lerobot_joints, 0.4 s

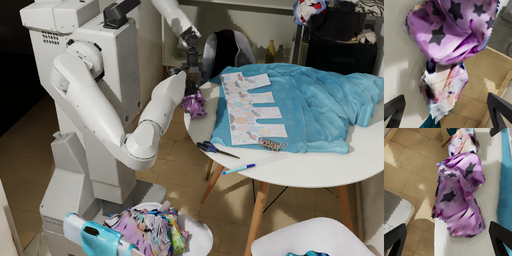R joints -67 -30 84 127 -33 -48 33, 301 178 124, -11 66 -75, 88 41 24, 89. L joints 34 114 -59 -140 44 39 37, 276 374 84, 8 -18 -98, -91 -42 0, 89. Camera 931 -1452 1140, -28 78 -56, 94 34 0
{"right_j1.pos": -67.4, "right_j2.pos": -29.7, "right_j3.pos": 84.0, "right_j4.pos": 127.3, "right_j5.pos": -32.7, "right_j6.pos": -48.3, "right_j7.pos": 33.1, "right_grip.pos": 99, "left_j1.pos": 34.5, "left_j2.pos": 114.2, "left_j3.pos": -58.8, "left_j4.pos": -140.3, "left_j5.pos": 44.2, "left_j6.pos": 39.4, "left_j7.pos": 36.8, "left_grip.pos": 99}

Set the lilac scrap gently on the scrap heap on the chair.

{"right_j1.pos": -71.8, "right_j2.pos": -26.8, "right_j3.pos": 87.3, "right_j4.pos": 126.0, "right_j5.pos": -31.8, "right_j6.pos": -48.1, "right_j7.pos": 34.6, "right_grip.pos": 100, "left_j1.pos": 34.5, "left_j2.pos": 114.2, "left_j3.pos": -58.8, "left_j4.pos": -140.3, "left_j5.pos": 44.2, "left_j6.pos": 39.4, "left_j7.pos": 36.8, "left_grip.pos": 99}
